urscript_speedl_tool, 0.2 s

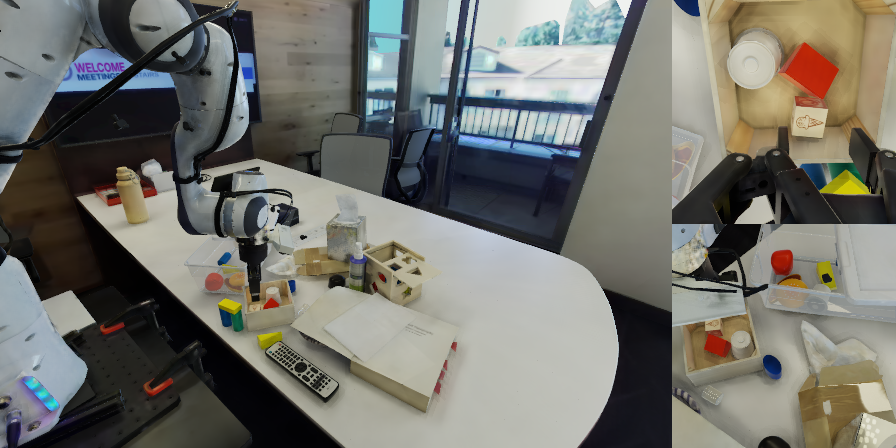R -228 561 742, -6 100 -1, 23 0 -97, 48. Camera 647, 0 43 90, 100 1 0

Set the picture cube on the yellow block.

speedl(in_tool([0.002, -0.003, 0.007, 0.00, 0.00, 0.00]), a=5)
rq_move(118)
